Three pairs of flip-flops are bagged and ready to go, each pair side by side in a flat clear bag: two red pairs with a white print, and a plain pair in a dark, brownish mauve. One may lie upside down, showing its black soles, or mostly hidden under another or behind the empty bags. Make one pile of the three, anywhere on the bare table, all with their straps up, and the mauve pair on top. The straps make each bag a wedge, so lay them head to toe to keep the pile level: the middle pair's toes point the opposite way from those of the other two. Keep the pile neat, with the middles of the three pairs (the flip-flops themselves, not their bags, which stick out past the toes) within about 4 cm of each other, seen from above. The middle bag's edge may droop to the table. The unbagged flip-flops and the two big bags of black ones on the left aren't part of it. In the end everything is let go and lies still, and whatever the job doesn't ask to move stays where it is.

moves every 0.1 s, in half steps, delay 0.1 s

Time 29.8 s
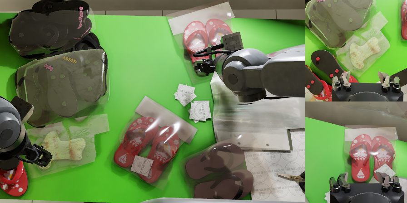C576 R536753346489590542596499528073e600614292 L427733276498600495587499450071e381584264

R486536531
R493534520
R493534514
R495534512498500498500
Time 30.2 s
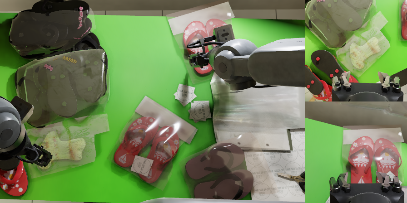C576 R534761352489591540596499528073e594620296 L427733276498600495587499450071e381584264

R495524510
R496518508
R498518504
R498516504
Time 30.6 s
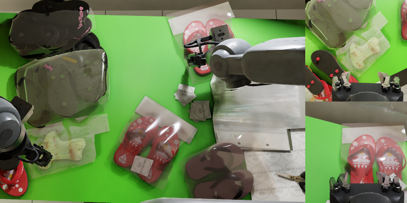C576 R533766353490591539596499528073e591624298 L427733276498600495587499450071e381584264

R498514504
R498512504
R498512504
R498512504
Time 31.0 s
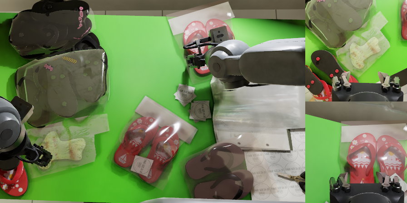C576 R533769354490591539596499528073e590626298 L427733276498600495587499450071e381584264

R498508504
R498502504500500500460
R498500504500500500460
R498498502500500500460
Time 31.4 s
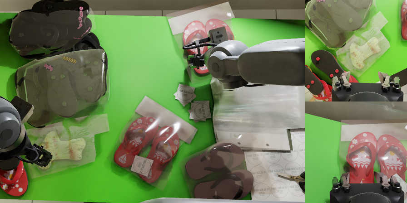C576 R533770354490591539596499528061e590627299 L427733276498600495587499450071e381584264

R500500500500500500460
R500500500500500500460
R500500500500500500460
hold
